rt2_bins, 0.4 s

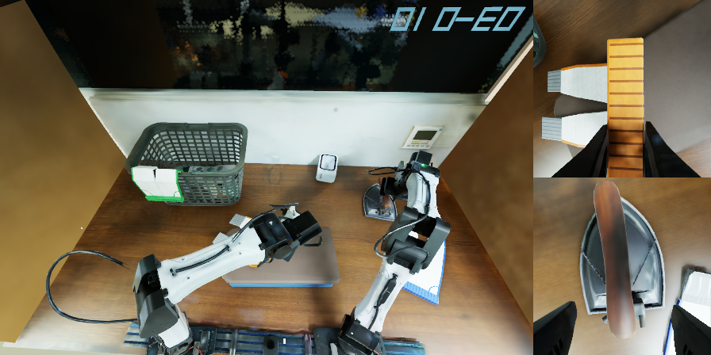R 465 -496 133, 38 -11 -92, -33 -94 -2, 76. L 242 -39 213, 50 0 -87, -47 -84 -27, 27. Camera -63 -19 862, 65 2 -76, 1 -100 -2

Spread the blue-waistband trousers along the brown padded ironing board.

0 102 130 126 129 129 90 71 128 163 158 145 121 96 255
